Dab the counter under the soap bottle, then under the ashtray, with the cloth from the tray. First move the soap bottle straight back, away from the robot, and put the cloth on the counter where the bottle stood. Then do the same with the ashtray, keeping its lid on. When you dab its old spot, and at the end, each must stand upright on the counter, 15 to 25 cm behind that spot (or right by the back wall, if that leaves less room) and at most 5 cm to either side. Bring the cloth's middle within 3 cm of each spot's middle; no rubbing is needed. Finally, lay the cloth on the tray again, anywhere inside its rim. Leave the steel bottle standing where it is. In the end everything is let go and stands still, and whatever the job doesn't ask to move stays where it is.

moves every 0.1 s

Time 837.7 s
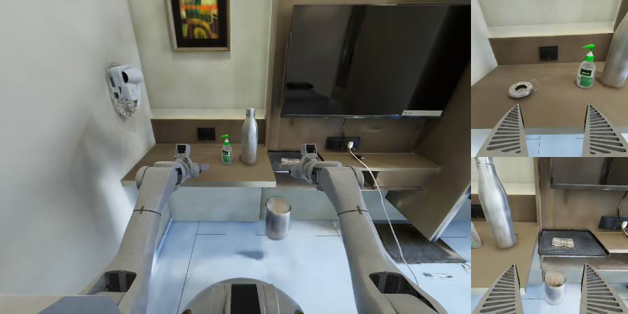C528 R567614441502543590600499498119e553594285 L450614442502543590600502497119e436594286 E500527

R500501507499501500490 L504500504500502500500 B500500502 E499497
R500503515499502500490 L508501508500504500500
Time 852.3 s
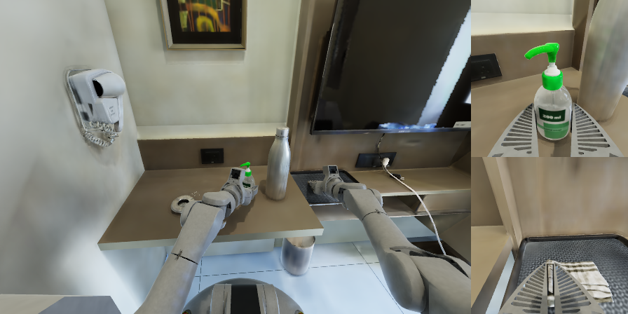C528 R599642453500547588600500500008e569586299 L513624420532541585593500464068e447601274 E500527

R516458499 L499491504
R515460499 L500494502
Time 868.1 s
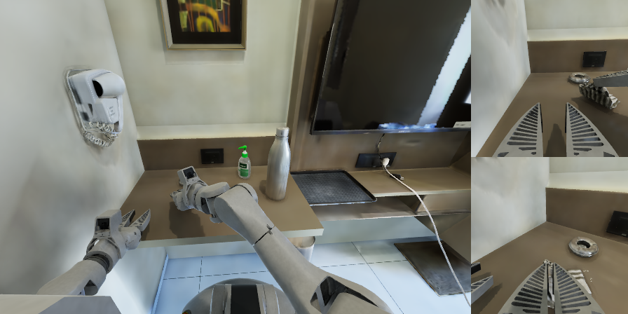C528 R442618403444547568577501564008e536593279 L413626381493528596600500507045e426593214 E500527

R535446527e515490534
R536446527501500501492e518488535
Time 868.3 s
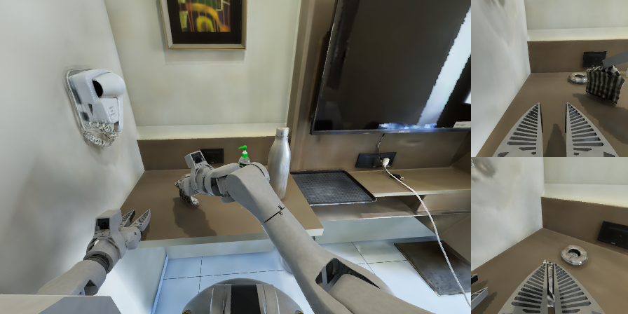C528 R448607408443546568577502564008e539590285 L413626381493528596600500507045e426593214 E500527

R544447531503500501492
R545448529504500502492
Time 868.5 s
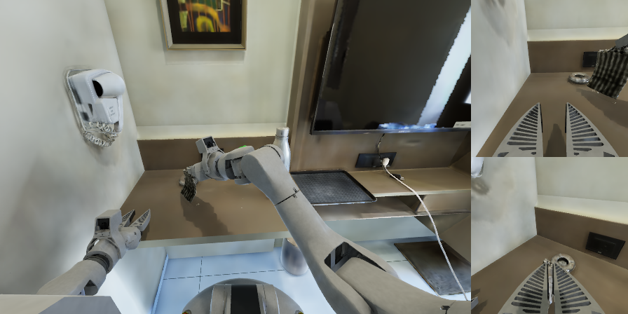C528 R457596414442544569577502564008e543588292 L413626381493528596600500507045e426593214 E500527

R549450530504500502492
R549452529504499502492
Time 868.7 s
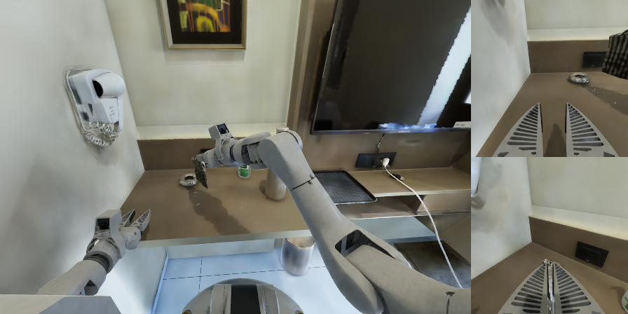C528 R464588418441541569576502564008e547587296 L413626381493528596600500507045e426593214 E500527

R552453530504500502492
R553454530504500502492
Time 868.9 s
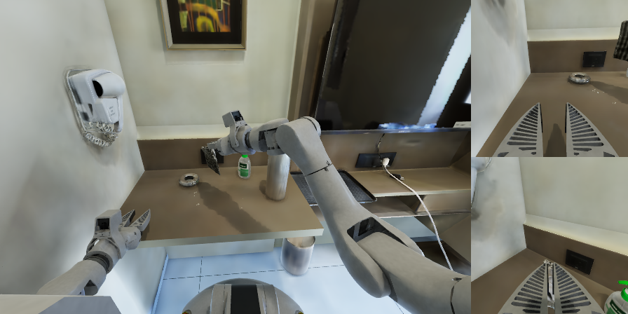C528 R476576425439537570576501565008e554583303 L413626381493528596600500507045e426593214 E500527

R554456529503501502492
R556457530503502501492
